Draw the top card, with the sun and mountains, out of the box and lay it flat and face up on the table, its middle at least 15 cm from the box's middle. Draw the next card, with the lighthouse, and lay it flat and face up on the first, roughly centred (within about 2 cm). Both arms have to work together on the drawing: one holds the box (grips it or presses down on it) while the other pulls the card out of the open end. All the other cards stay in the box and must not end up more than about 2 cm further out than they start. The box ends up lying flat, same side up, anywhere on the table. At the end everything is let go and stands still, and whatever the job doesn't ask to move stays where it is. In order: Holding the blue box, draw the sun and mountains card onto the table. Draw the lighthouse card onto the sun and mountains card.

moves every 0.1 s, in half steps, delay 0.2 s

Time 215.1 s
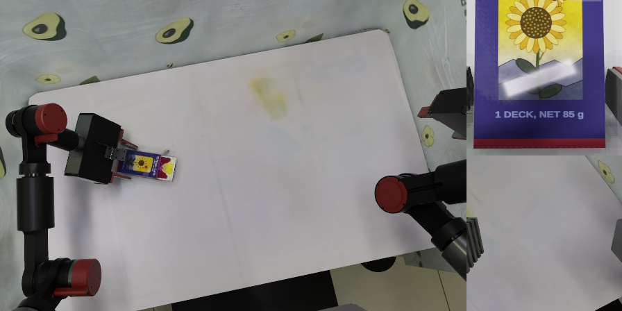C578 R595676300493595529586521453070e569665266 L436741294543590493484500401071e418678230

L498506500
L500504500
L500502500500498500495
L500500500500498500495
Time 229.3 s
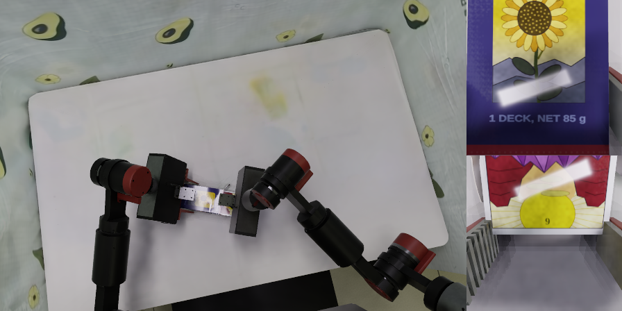C578 R502742267485599502516500599053e570688229 L475742272543590493485500401061e444690208

R500500500500500500509
R502496500
R502490500
R507492497
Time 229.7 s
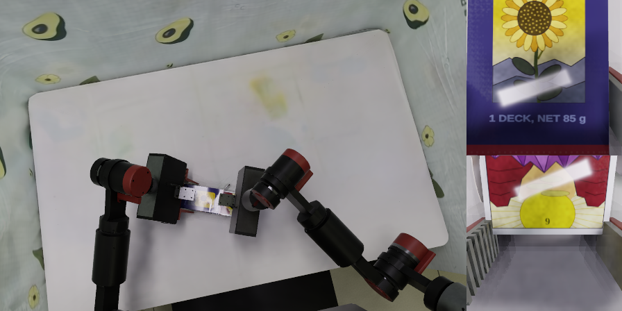C578 R502741267485599502516500599053e570688229 L475742272543590493485500401061e444690208

R513496496
R519498498
R525500497
R527502495
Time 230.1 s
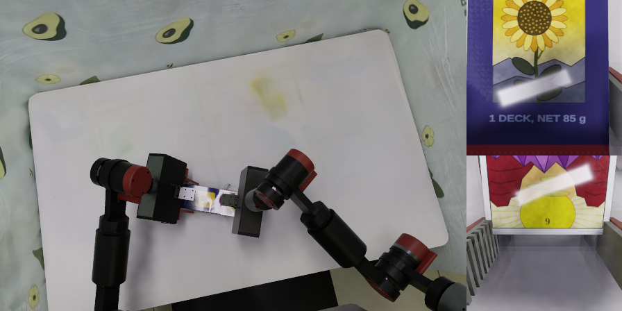C578 R504740267485599503516500599053e571689229 L475742272543590493485500401061e444690208

R529502496
R527500495
R523500496
R523500496
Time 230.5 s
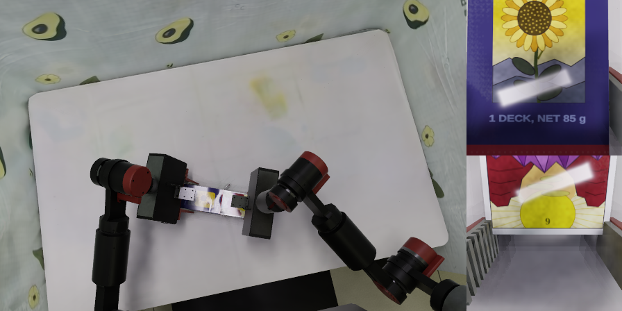C578 R509740266485599503515500599053e575691227 L475742272543590493485500401061e444690208

R527500495
R529502496
R527502497
R527500495
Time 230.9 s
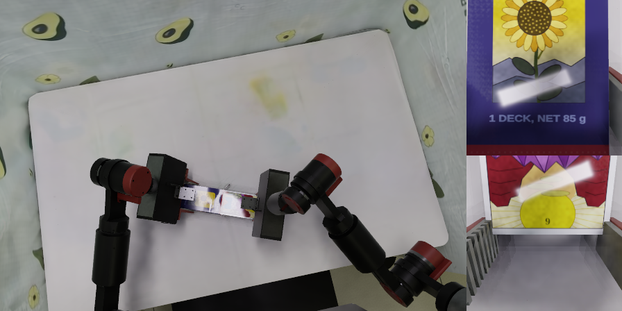C578 R515740266485599503515500599053e579693226 L475742272543590493485500401061e444690208

R521500496
R523502496
R525502497
R527504495
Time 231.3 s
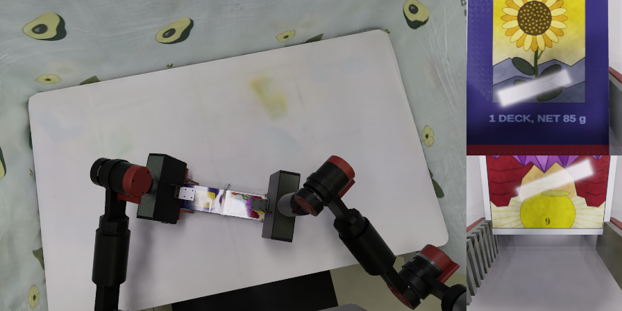C578 R520740265485599503516500599053e583695225 L475742272543590493485500401061e444690208

R523504496
R521502496
R519502498
R517502497
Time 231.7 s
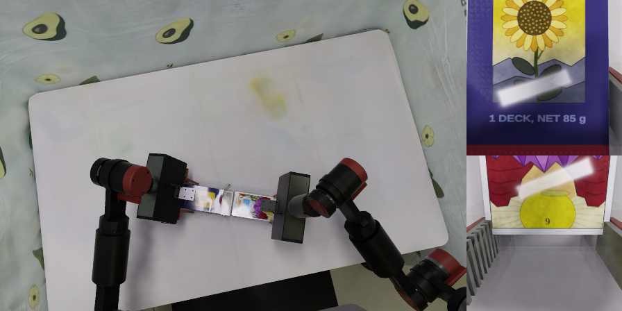C578 R525741264485599503516500599053e587696223 L475742272543590493485500401061e444690208

R515502497
R515502497
R508500500
R506502499
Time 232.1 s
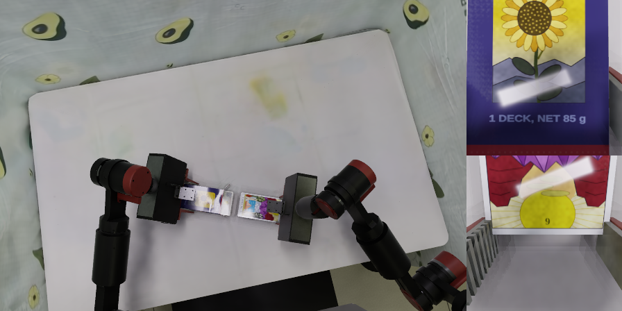C578 R529741264485599503516500599053e590697222 L475742272543590493485500401061e444690208

R509504498
R509504498
R508504500
R506504499500500498500
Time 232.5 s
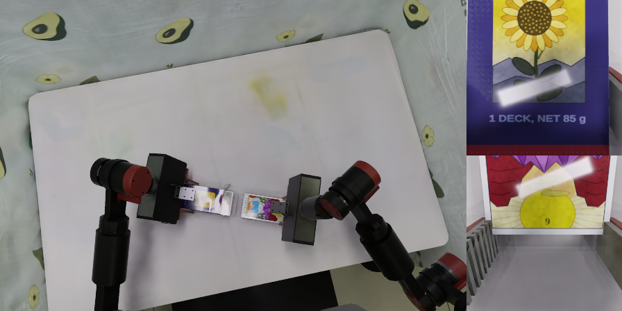C578 R531741263485599503516500599053e591697221 L475742272543590493485500401061e444690208

R506504499
R506502499
R506502499
R504502499
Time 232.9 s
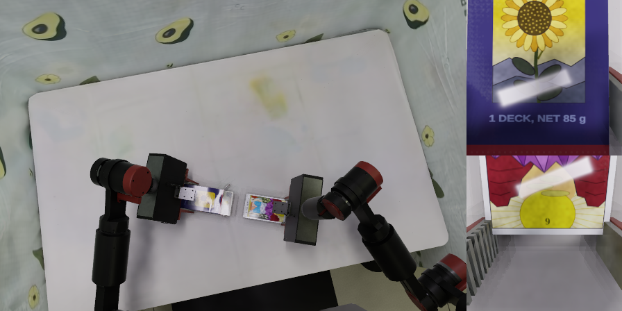C578 R532742263485599503516500599053e592697221 L475742272543590493485500401061e444690208

R504504499498498498500
R504502499
hold
R502502500
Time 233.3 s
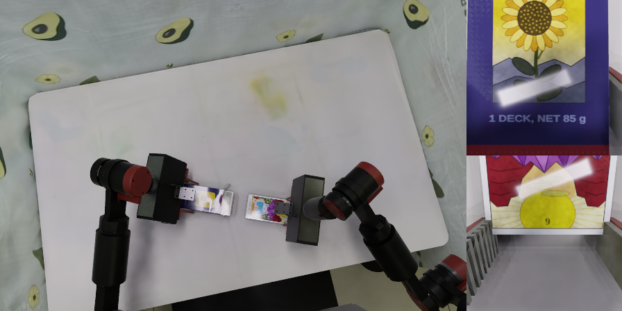C578 R533743263486599502515500599053e593698221 L475742272543590493485500401061e444690208

R502504500
R504504499
R504504499500500498500
R502504500
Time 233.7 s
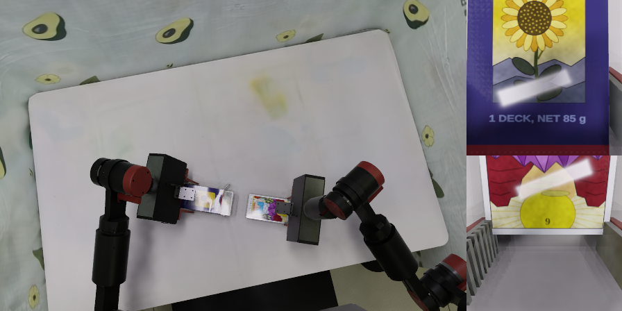C578 R534743263487599502515500599053e593698221 L475742272543590493485500401061e444690208

R502502500
R504502499
hold
hold
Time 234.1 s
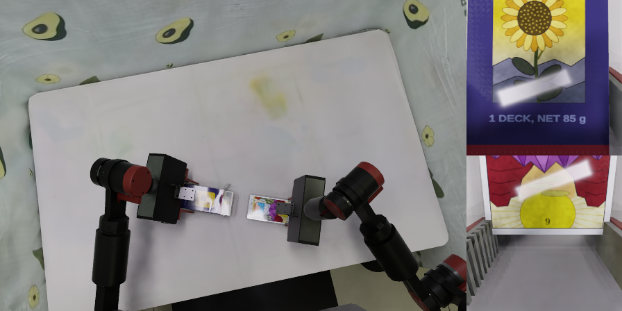C578 R534744263487599502515500599053e594698221 L475742272543590493485500401061e444690208

hold
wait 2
R500502500500500498517
R500500500500500498517
R500500500500500500510
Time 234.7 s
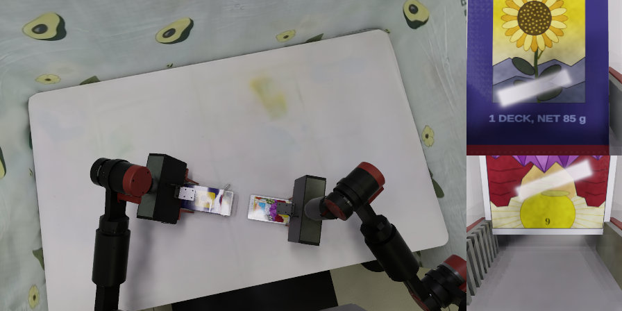C578 R535744263488599502515500599057e594698221 L475742272543590493485500401061e444690208

hold
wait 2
R500488500
R500476500
R498484502
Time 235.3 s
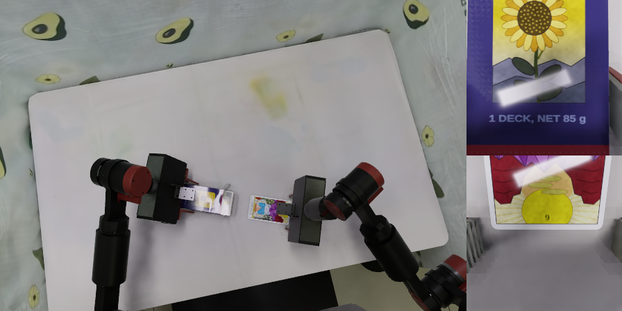C578 R535744263488599502515500599070e594698221 L475742272543590493485500401061e444690208

R498496500
hold
hold
R484500507498502502500e486496507
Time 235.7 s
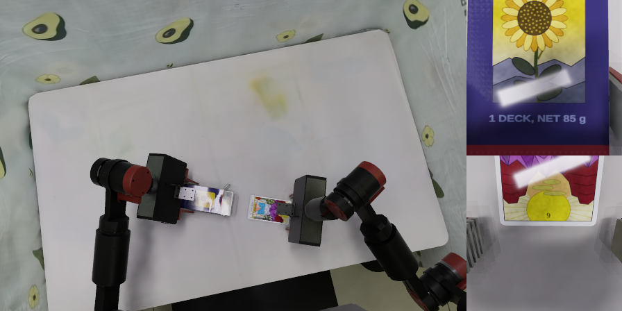C578 R535741262488599502514500599070e592697222 L475742272543590493485500401061e444690208

R439496520497504504500e453486523
R388486528499504504500e415472536
R356476526501500506500e394458542
R354468517e394448538
R380468508504496501500e411450527
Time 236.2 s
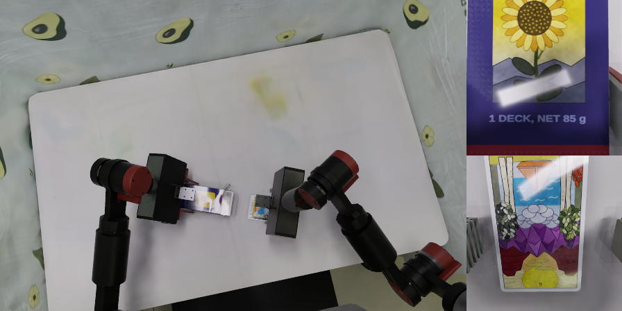C578 R518740267486599501517502599070e581693227 L475742272543590493485500401061e444690208

R426478501e446466516
R469490500e478486506
R494498501
hold
